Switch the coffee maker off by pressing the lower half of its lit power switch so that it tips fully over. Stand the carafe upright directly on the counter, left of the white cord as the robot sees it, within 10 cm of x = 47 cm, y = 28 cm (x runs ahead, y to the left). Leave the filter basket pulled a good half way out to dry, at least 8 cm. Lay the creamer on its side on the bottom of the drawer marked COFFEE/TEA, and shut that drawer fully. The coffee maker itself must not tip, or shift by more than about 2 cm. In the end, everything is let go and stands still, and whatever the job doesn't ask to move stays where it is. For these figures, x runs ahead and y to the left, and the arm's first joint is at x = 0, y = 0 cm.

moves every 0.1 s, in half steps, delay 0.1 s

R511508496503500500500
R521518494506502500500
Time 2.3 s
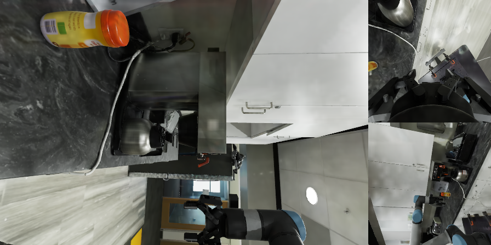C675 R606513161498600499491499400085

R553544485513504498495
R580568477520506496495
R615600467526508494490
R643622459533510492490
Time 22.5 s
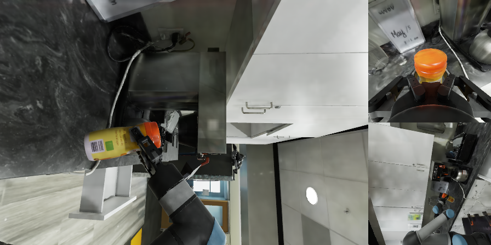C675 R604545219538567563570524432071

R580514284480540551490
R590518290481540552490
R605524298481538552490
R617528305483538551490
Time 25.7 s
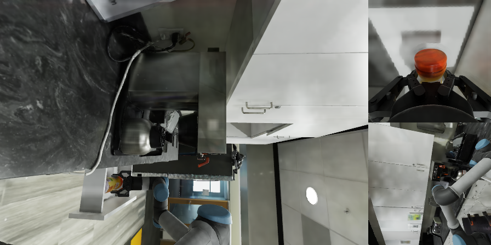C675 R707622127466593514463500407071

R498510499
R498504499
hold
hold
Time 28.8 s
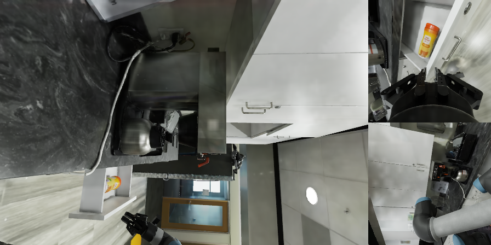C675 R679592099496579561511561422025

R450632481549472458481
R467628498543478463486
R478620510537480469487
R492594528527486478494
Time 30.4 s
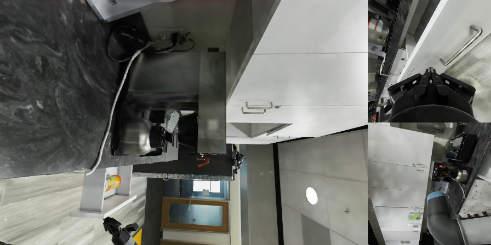C675 R676616106503558582541574446001

R544508627
R552508648
R556508662
R558508669
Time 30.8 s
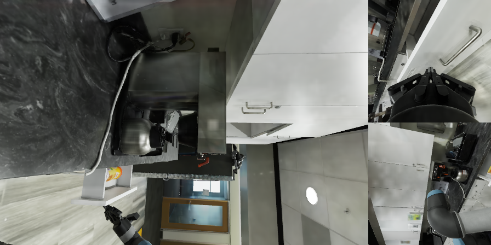C675 R681616119503558581540574446001

R561508671
R558508663
R554508655
R546506634
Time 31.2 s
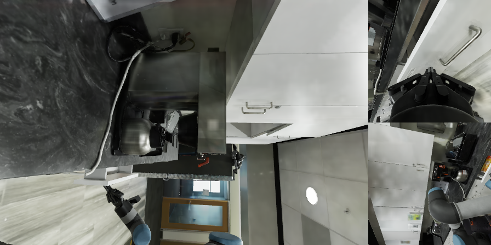C675 R689616138503558582540574446001

R539506618
R528506590
R521508568
R512508547
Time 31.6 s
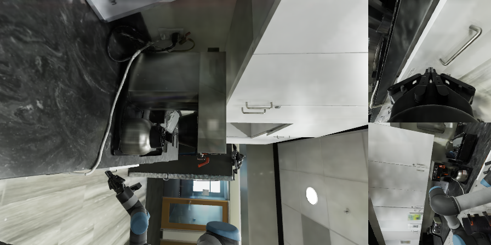C675 R694616152503558582540574446001

R506508529
R502508520
R500508513
R498508509
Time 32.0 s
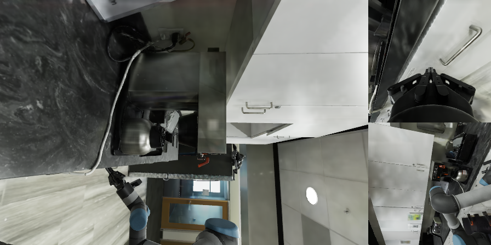C675 R695616156503558582540574446001

R498508509
R498508506
R498506506
R497504503
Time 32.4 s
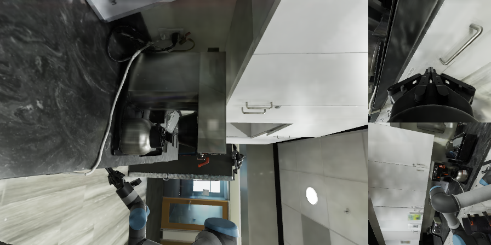C675 R695616156502558582540574447001

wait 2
R500500503
hold
R502500504
R502500504
R503500505
R503498505
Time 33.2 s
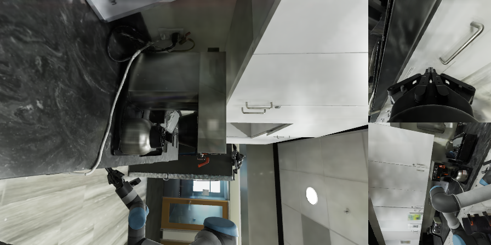C675 R695617157502557582540574447001

R502498504
R503498503
hold
R503498503
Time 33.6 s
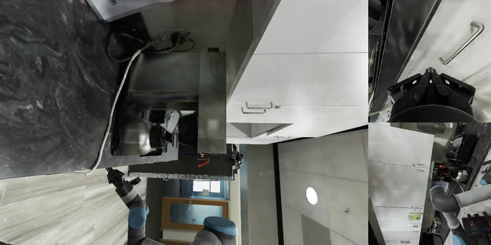C675 R695617158502557582540575447001

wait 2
R503498503
R500500500
hold
R498500499
R497498497
R495498496
R497496495
R497496495
R500496494
R500494494
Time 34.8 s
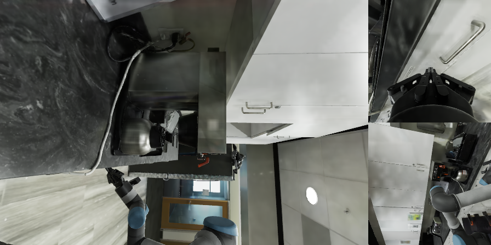C675 R695617158502557582540575447001

R500494494
R496490483503498497499
R494484474504494493499
R485466450513484482514
R478448431519474472505
R480416425527462460511
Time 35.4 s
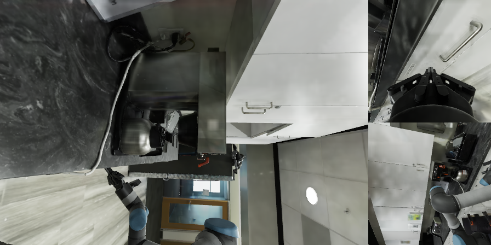C675 R693615154501555584545574451001

R486390424535456451511
R501356440538450443505
R514332456541448440512
R525314474542446439513
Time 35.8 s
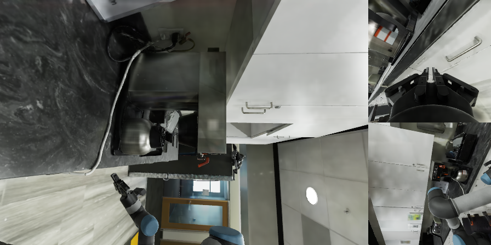C675 R691604147495545589564570469012

R533306486543444437513
R536306504543444437513
R536310520543444437512
R533322547543442437513
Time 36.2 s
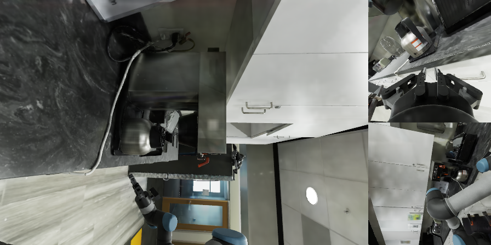C675 R695583145483531594584554498025

R531334566543442437512
R526354586541444440512
R525372600541446443511
R519398601535454451508
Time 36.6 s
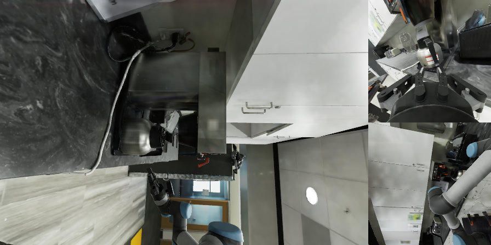C675 R699562152467521592592528526038

R516418595531460458508
R510442577522470469500
R506460561517478477500
R503478539510486485500
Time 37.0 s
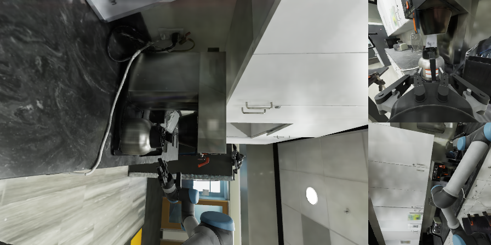C675 R701551163456516588590506544045

R500488524507490492500
R500496513503494497500
R499500507
R500502503
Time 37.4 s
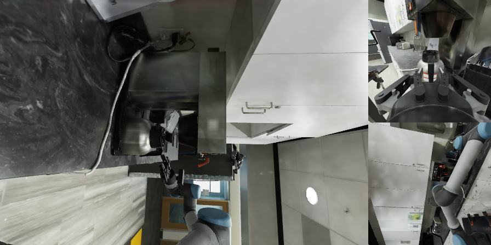C675 R702549166452516587588500548046

R500504503
R500504503
hold
hold
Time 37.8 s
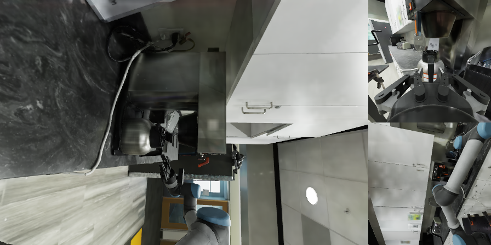C675 R702549167452516586587500549046

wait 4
R494500510
R487500521
R474502549500500500492
R463498571501502498492
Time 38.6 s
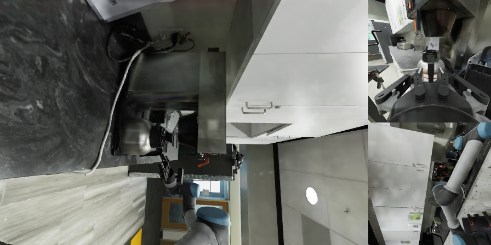C675 R701550168451515586587501549046

R453498589501502498487
R448496598500502497487
R452496590500500497491
R457496581500500497492
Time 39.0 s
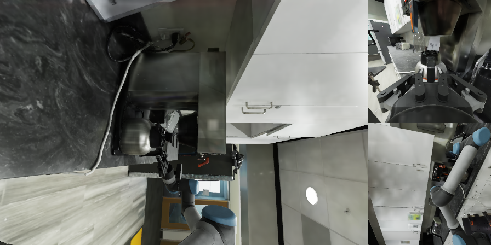C675 R696550177452515586587501549035

R465496565500500497495
R473496550500500500495
R480494538
R484494531
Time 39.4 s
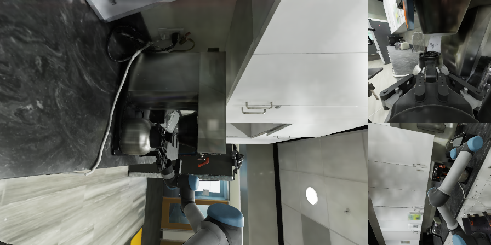C675 R691551186452515586587501549028

R490494521
R494492513
R496492507
R499492504
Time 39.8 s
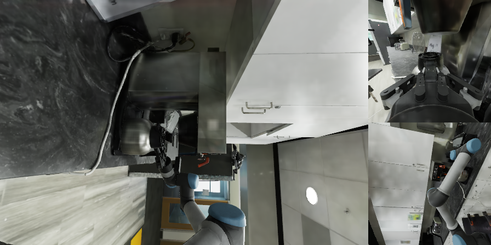C675 R690551188451515586587501549028

R499492502
R499492502
R499494502
R499496502
